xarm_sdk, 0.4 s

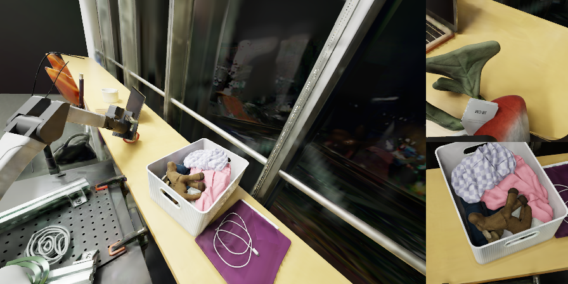R 425 489 30, 56 59 -59, 73 -68 1, 72. Camera 300 -398 566, 59 65 -49, 80 -56 21
arm.set_servo_cartesian([425.4, 488.6, 30.4, 179.2, -53.8, 47.4])
arm.set_gripper_position(832)

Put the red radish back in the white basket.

arm.set_servo_cartesian([434.8, 496.2, 31.6, 179.7, -56.2, 45.6])
arm.set_gripper_position(145)
